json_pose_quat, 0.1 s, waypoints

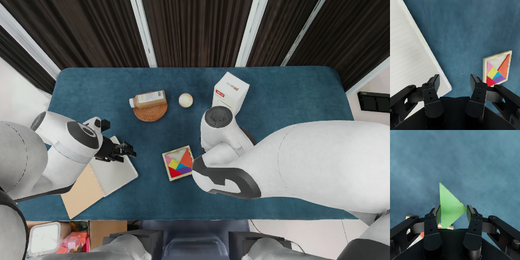R 348 -55 71, -3 -4 -100, -79 -61 5, 45. L 342 276 75, -1 -44 -90, 21 -88 43, 54. Camera 123 11 856, 40 0 -92, 2 -100 0
{"right": {"position": [0.348, -0.055, 0.071], "rotation": [0.023, 0.896, -0.444, -0.006], "gripper": 0.045}, "left": {"position": [0.342, 0.276, 0.075], "rotation": [0.222, 0.969, 0.100, -0.028], "gripper": 0.054}}

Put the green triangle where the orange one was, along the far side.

{"right": {"position": [0.361, -0.004, 0.061], "rotation": [0.040, 0.870, -0.490, -0.030], "gripper": 0.035}, "left": {"rotation": [0.226, 0.968, 0.101, -0.028]}}
